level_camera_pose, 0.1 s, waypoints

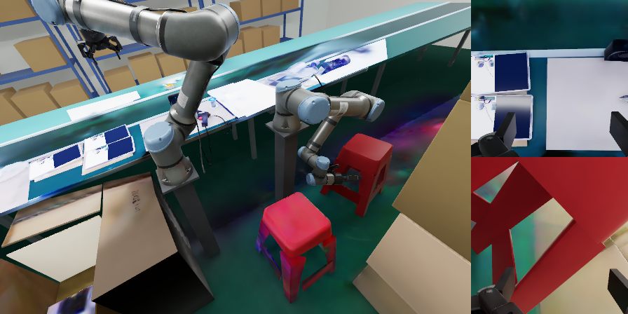R 639 1041 877, 98 18 8, 19 -76 -62, 87. L -581 184 931, -23 88 42, 89 1 46, 88. Camera 1364, -9 65 75, 99 13 0
R660760469598518508519424438087 L355546483477588542589501546088

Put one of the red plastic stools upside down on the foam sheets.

R664770468600504492496449414087
